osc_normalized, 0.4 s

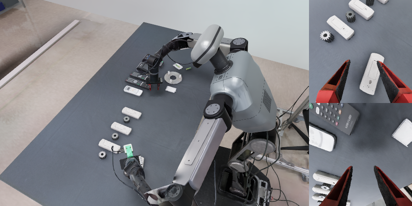R 443 -113 83, -5 8 -100, -88 -48 1, 44. L 349 413 78, 38 -46 -81, -78 -63 -1, 65. Camera 25 835 1167, 26 -59 -76, -91 -40 0

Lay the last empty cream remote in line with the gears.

[0.000, 0.000, 0.000, 0.000, 0.000, 0.000, 0.10, -0.252, 0.145, -0.078, -0.225, -0.128, -0.484, -0.32]
